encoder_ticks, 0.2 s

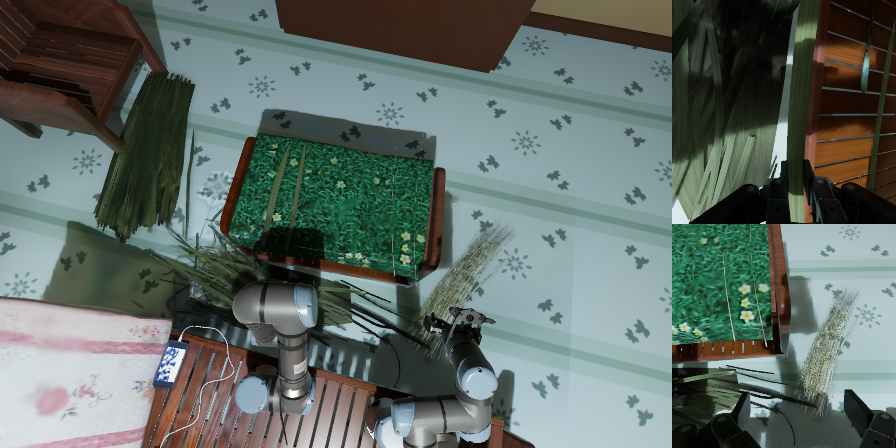R joints -72 -54 -112 -78 83 16, 372 -293 625, 46 1 -89, 1 -100 -1, 88. L joints -80 -130 -153 41 87 -89, 417 168 126, 46 4 -89, 87 14 46, 18. Camera 238 12 1696, 30 8 -95, 24 -97 0
1233,1437,779,1157,2987,2233,88,1141,563,307,2516,3041,1033,18

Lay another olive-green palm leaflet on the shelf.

1233,1437,779,1157,2987,2233,88,1140,556,320,2513,3042,1033,0
